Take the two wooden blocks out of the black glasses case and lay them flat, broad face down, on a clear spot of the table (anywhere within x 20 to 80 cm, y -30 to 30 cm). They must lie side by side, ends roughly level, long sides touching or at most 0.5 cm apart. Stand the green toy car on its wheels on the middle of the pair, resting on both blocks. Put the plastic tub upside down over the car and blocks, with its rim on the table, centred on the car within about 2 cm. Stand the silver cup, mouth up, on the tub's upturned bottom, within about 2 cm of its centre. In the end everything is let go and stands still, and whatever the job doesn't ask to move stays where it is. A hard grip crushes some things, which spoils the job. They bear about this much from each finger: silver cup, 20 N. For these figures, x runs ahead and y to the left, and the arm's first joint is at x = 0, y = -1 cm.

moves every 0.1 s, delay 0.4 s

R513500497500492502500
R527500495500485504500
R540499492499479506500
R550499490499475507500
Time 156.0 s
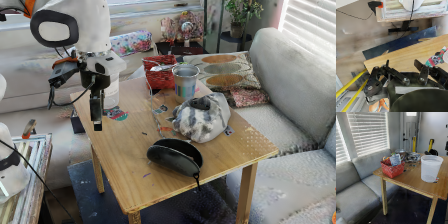C535 R454633427496599488487512598088e339542434

R556499487498474508500
R558500486498473508500
R560500485498474508500
R560499485498474508500
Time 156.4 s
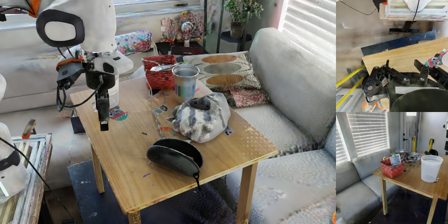C535 R459633426495599487474511596088e345540434

R547499487497480506500
R546498487497481507500
R546497487497480507500
R541495488498483506500
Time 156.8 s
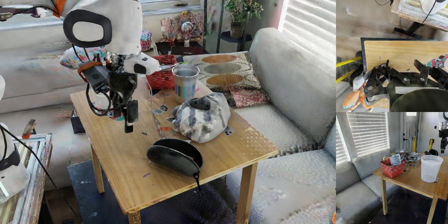C535 R473633424492599486451509586088e361538433

R544496487498482506500
R544497487497482507500
R543497488497483507500
R533497490497487505500
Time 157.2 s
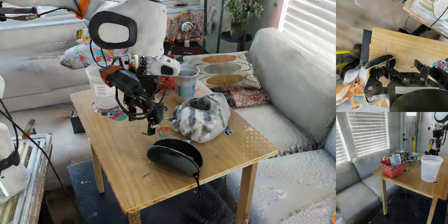C535 R485634421491598483435507575088e375538434

R529497490498489505500
R525496490498490504500
R523494491498491504500
R521494491498492503500
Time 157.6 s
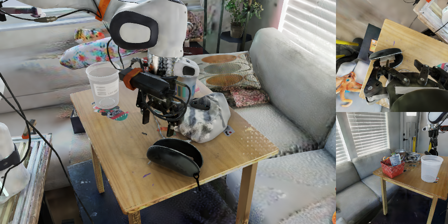C535 R496634419490598481423504564088e387540435

R518494492498493503500
R516495492498493503500
R514495492498494503500
R513495492498494503500
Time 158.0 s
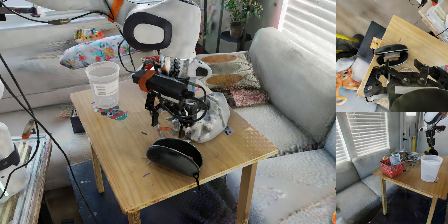C535 R503635418489597480418503557088e394542436

R513495492498495503500
R511495493498496502500
R508495493498497502500
R505495493498497502500
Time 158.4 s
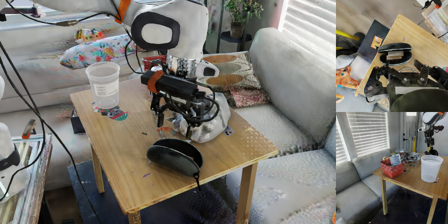C535 R507635417489597479415501553088e398543436

R503495493498498502500
R503495494
R502495494
R502495495
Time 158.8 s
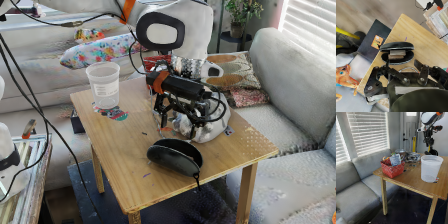C535 R509635417488597478414501550088e400544436

R502497496
R501499498
hold
hold
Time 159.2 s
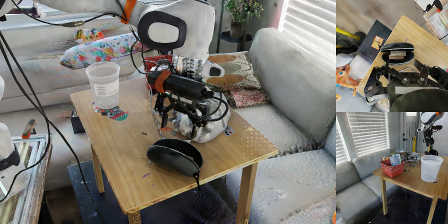C535 R509634416488597477413500549088e401545436

hold
hold
hold
hold
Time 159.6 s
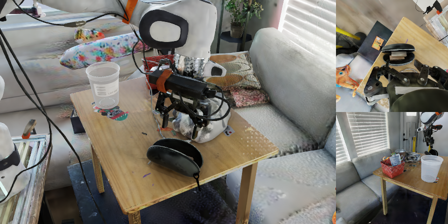C535 R510634415487596477413500549088e401545436

hold
R497513497
R495527493
R493541490
R493550488500499499500
R494546489
R495538491
R496528493
R497521495501499497500
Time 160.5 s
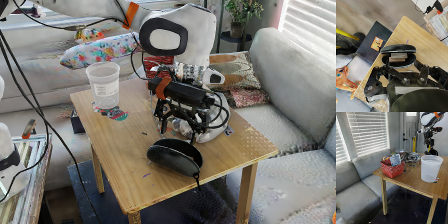C535 R509640414486596476413499549088e402546436

R498513496501499497500
R499508497501500497500
R499505498
R500504498
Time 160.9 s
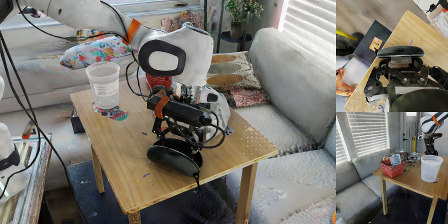C535 R507651411485596476412499548088e405547436

R500504499
R499504499
R498503499501500498462
R498501500501500499462
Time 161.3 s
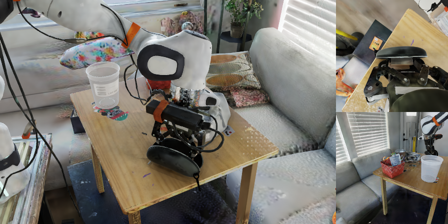C535 R507653411486596476412499548088e405547436

R498499502501500499465
R498497503501500499475
R498498503500500500475
R499498502500500500475
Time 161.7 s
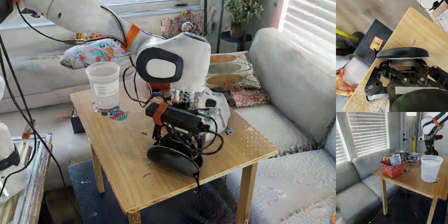C535 R507654410487596476412500548080e405547435

hold
hold
hold
hold
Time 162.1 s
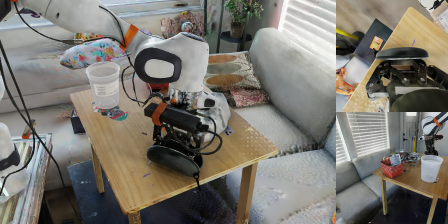C535 R507654410488596476412501548075e404546435

R501489502
R503477505
R505459510
R506444513
R499443519496498502490
R491448524493496504490
R479465529489494506490
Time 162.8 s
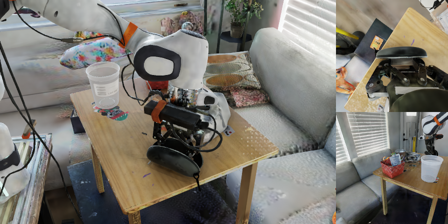C535 R507651411488597476412501548075e402546435

R470479532486493507490
R469490529486494506490
R464500527486494506490
R460506524487495505490
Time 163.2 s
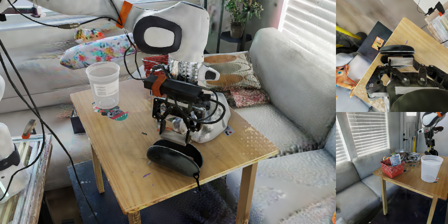C535 R506636416488596473411502545075e398544436

R458508521487495505490
R456511520488496504490
R456514519489496503490
R455516518490497503490
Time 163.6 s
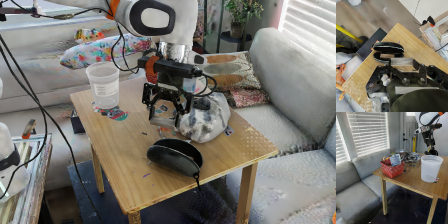C535 R498632425485590460407501537075e393542439

R466512512493498502490
R467515511493498502490
R468518511493498502490
R469520511494498501490
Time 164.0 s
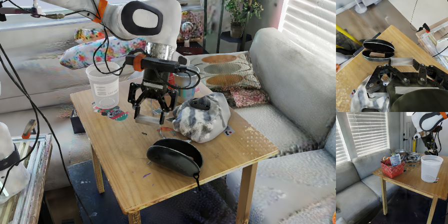C535 R487636432484585449405501531075e388540440

R476524510495499501490
R485525507496499500490
R493523504
R498522502
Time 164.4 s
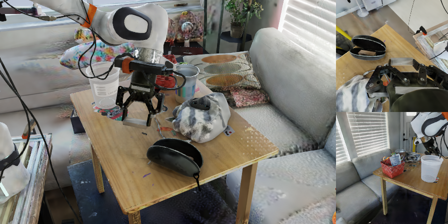C535 R477642436483581443404499528075e384539441

R502519502
R504517503
R505516503
R505515502
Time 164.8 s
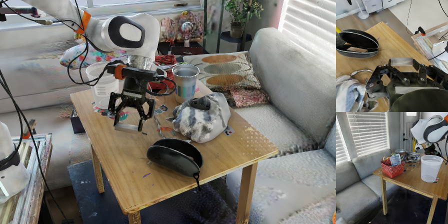C535 R471648438483578440404499526075e383539442

R505515502
R505514502
R505512502
R505509501
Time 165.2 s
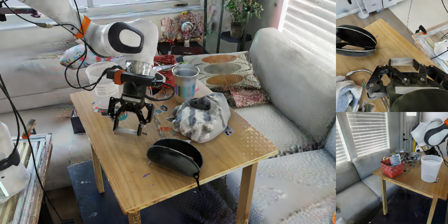C535 R470652438483578440403499526075e385539442

R506507501
R506505501
R506504501
R505504501
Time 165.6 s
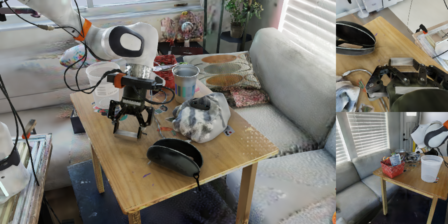C535 R470655438483578440403499526075e386540442

R505504501
R505504501
R504503501
R504501501
R503499501
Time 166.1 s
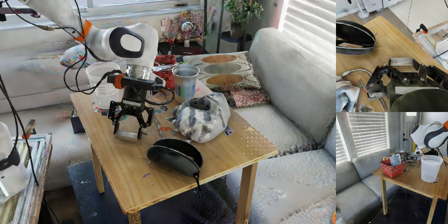C535 R471656438483578440403500526075e386540443

R502498501
hold
hold
hold
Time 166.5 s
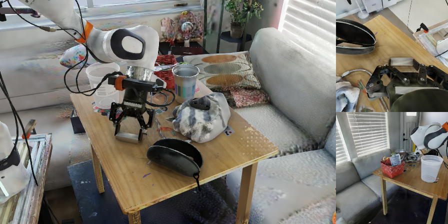C535 R471657438483578440404500527075e388540443

hold
hold
hold
hold
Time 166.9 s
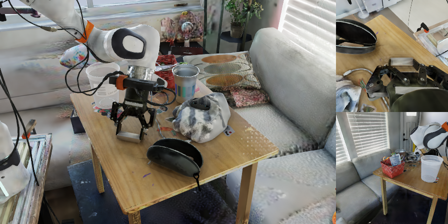C535 R472657438484578440404501527075e388540443

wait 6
R501500501
hold
R501500501500500500514
R501500501500500500513
R501500501500500500513
R501500501500500500507
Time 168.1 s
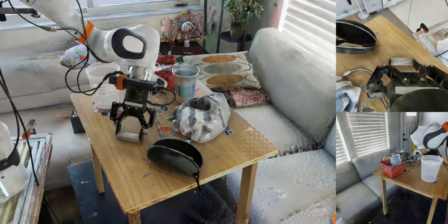C535 R472657438483578440404500527075e388540443

hold
hold
hold
hold
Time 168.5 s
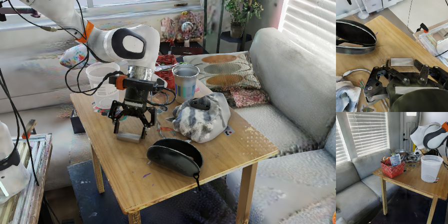C535 R472657438483578440404500527088e388540443

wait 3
R502487504
R503473508
R509463506504501498500
R514458503508501497500
R520458492515503496500
R525460482520504495500
R529465473523505494500
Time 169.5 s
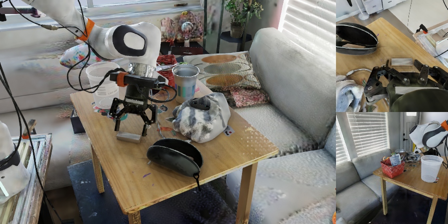C535 R473653439483577439404501528088e387540443

R533472471523505493500
R528481478520503493500
R530487481519503493500
R533491482519503493500
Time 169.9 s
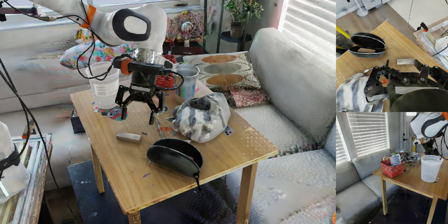C535 R480641437485584448405503531088e384539441

R531493483517502494500
R536496479517502493500
R538500477517502493500
R539503478516502493500
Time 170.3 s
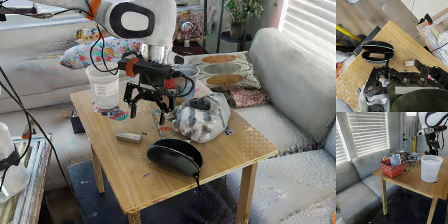C535 R488635429488593464407502537088e383539437

R531503483512501495500
R528503485510501495500
R526502489510501495500
R525501489509500495500
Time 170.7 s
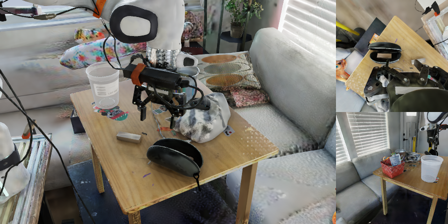C535 R496633422492598479409502541088e385539435

R523500488509500495500
R521500489507500496500
R519500490507500496500
R517500491506500496500
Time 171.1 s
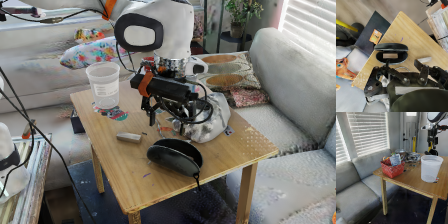C535 R502633418495599488410501544088e389541434

R516501492506500496500
R516500491506500496500
R515500492505499496500
R513500493504499496500
